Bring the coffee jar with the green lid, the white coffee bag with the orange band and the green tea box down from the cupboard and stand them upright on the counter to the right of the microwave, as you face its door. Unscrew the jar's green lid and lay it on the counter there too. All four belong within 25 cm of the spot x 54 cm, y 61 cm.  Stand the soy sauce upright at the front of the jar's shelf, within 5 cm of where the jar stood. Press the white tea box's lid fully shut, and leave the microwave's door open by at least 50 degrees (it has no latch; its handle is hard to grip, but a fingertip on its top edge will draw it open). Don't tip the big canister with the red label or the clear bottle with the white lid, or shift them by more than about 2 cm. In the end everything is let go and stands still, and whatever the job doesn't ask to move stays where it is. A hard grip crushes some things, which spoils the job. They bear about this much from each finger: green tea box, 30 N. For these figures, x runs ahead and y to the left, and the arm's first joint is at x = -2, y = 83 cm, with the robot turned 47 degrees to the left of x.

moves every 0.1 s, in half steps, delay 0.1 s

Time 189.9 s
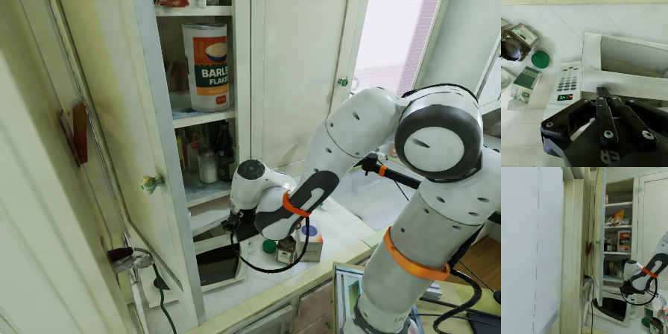C531 R490671419485594532411502454000e581543353

R532518398490488499500
R531518399490488499500
R529518401489488497500
R528518399490488496500
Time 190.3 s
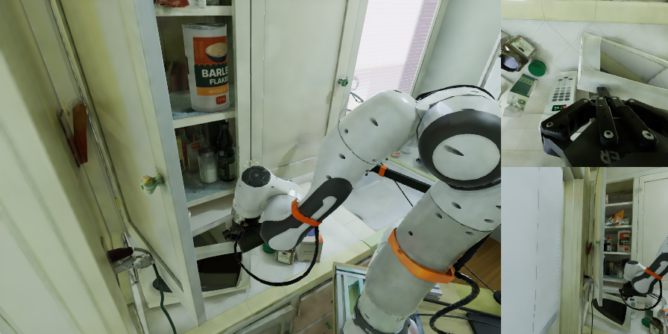C531 R492671408484594530413501450000e587542349

R524518401490488496500
R522518402490488496500
R521518403490488496500
R520518405491488497500
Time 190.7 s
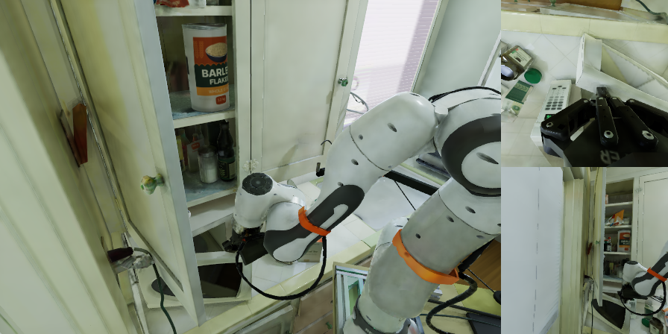C531 R493671397484595527416501446000e591543346

R517518405491488497500
R515518406490490496500
R513516406489492497500
R510516409489492497500
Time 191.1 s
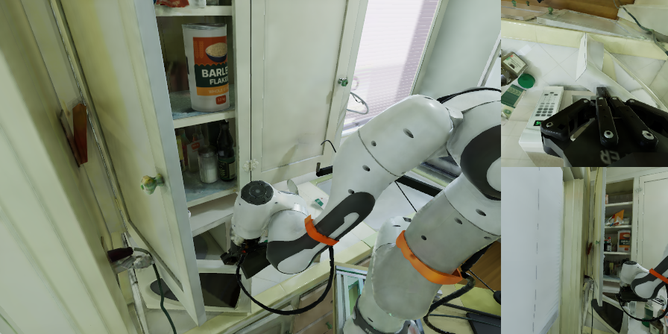C531 R492671386484596524419502441000e595543344

R507516409490492499500
R504516412491492497500
R503516414490494496500
R500516417490494496500
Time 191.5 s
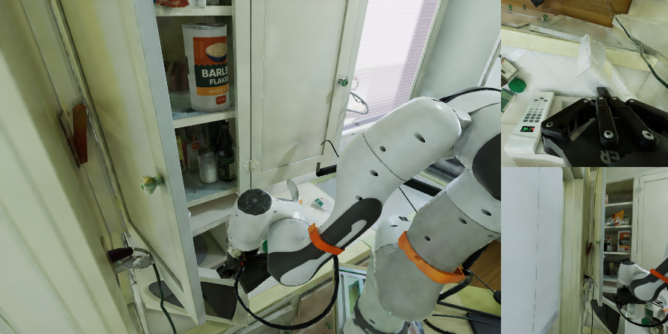C531 R490671375484596522422501437000e596543344

R499516421491494494500
R497516425491494494500
R496516435490496493500
R498516442490498493500
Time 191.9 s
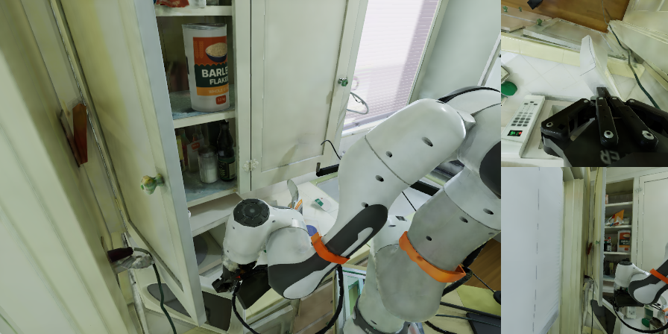C531 R488671365483597520425501434000e596543344

R501516459491500494500
R504516470494500494500
R508516480493502496500
R510516484493502496500
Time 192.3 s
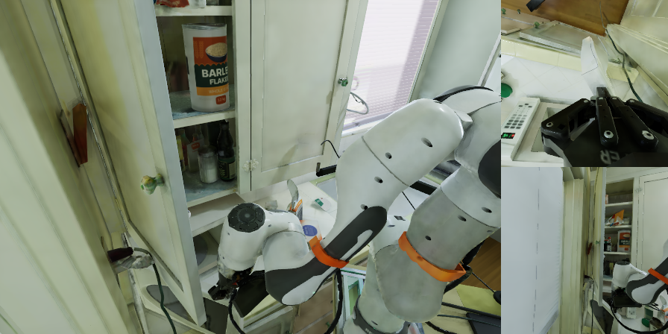C531 R487671360484597518426501432000e595543345

R510516484493502496500
R510516484493502496500
R511516486496500496500
R511516488496500496500
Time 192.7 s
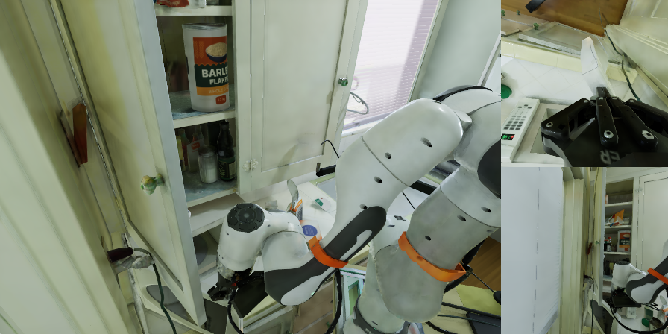C531 R487671360484597518426500433000e595543345

R513516490496500496500
R513516490496500496500
R511496491496500496500
R510476496496500496500
R514456505496500496540
R517438517496500499540
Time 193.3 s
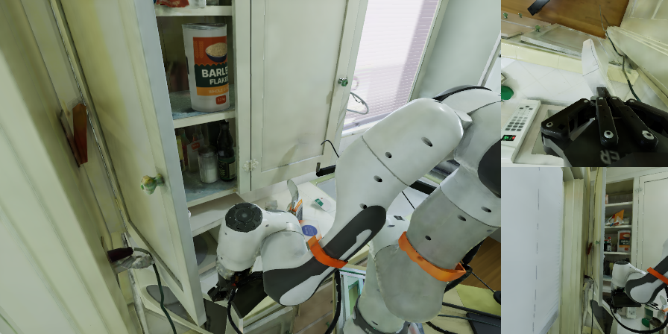C531 R488671360486598518425501434001e595543345

R532424539497498503540
R549416556496496504540
R558420561497496506540
R562426557497494506540
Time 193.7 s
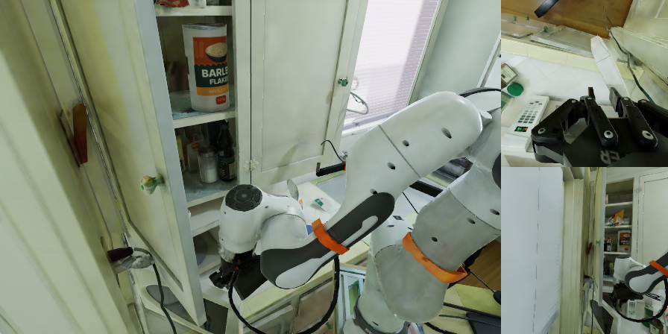C531 R491663366489598518424503435031e603544345

R556444540497494506540
R549458527497494506540
R534476514497494506532
R523486505497494506524
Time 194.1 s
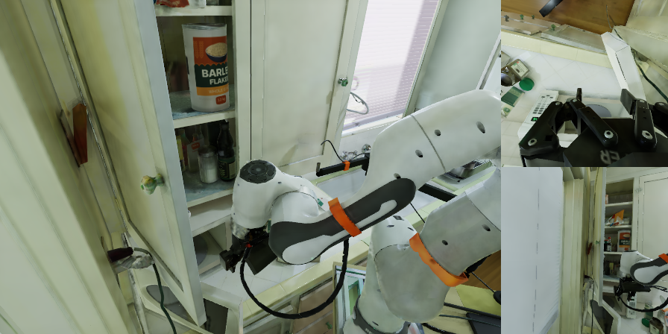C531 R497655374488598517424502435064e614547344

R516494501497494503516
R513496498497494503507
R511496500497494503500
R510496498497496503500
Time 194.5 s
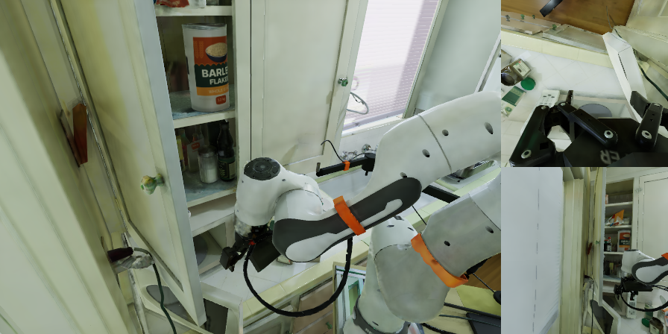C531 R498654374488598517424502435084e616548344

R510496498497496503500
R507496496
R503498494
R500498494
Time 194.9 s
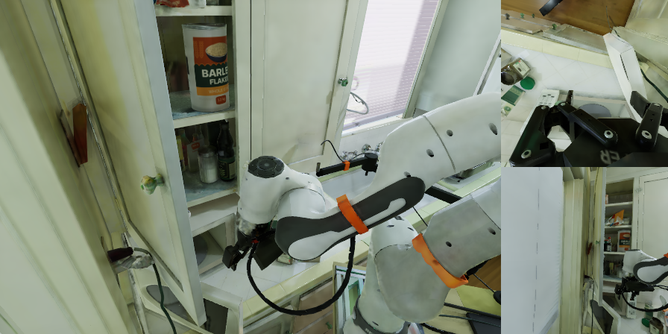C531 R499653375487598517426501433084e618548344

R499500496
R497502497
hold
hold
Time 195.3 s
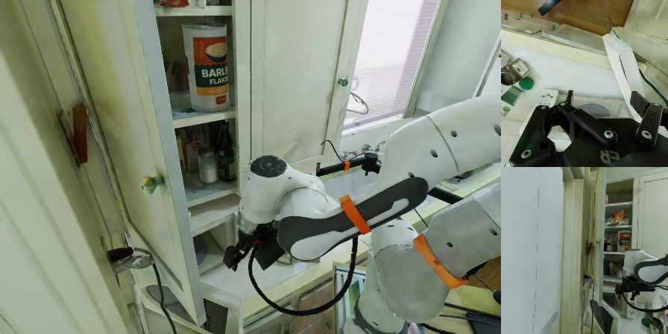C531 R499653374486598516426501433084e619549344

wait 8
R497498500
R496498501
R496496501
R496496501
R496496501
R497498500
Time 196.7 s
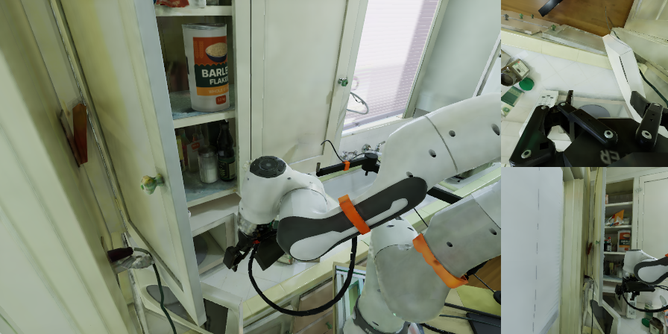C531 R499653374487598516426501433084e619549344

hold
hold
hold
hold
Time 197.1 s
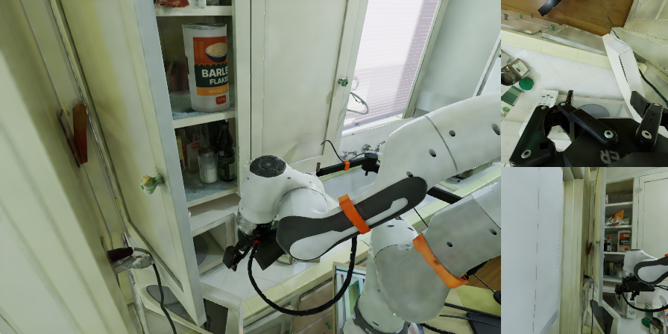C531 R499653374486598516426501433084e619549344

hold
hold
hold
hold
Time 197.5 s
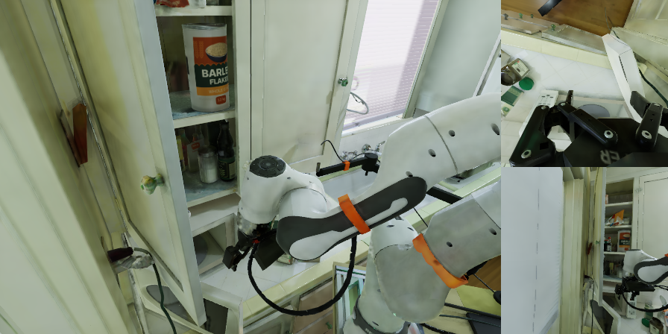C531 R499653374486598516426501433084e619549344

done
